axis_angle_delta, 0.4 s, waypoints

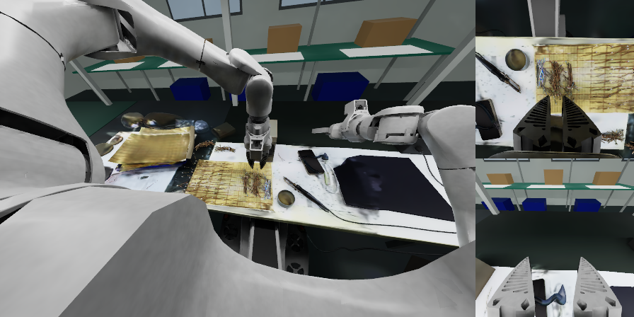R 459 -275 132, 76 1 -65, 2 -100 0, 119. L 250 52 90, 0 0 -100, 0 100 0, 30. Base. Head 11 49. Camera -122 37 569, 64 17 -75, 16 -98 -9

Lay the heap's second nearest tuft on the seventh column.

right position: 0.0 0.0 0.0; gripper: 12.0
left position: 0.4 -0.1 0.2; rotation: 0.19 -0.91 -0.37 0.2; gripper: 3.1
base: 0.0 0.0 0.0
